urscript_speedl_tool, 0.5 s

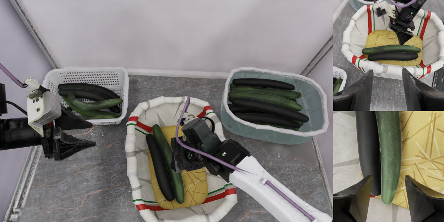R 49 727 215, -41 85 33, 90 33 28, 50. L -169 473 207, 90 31 29, 31 -2 -95, 43. Camera 888, 1 87 49, 100 -1 0

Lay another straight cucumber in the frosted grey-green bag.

speedl(in_tool([0.005, 0.005, 0.025, -0.04, -0.04, -0.07]), a=5) # right
rq_move(123) # right
speedl(in_tool([0.000, 0.000, 0.000, 0.00, 0.01, -0.01]), a=5) # left
rq_move(128) # left
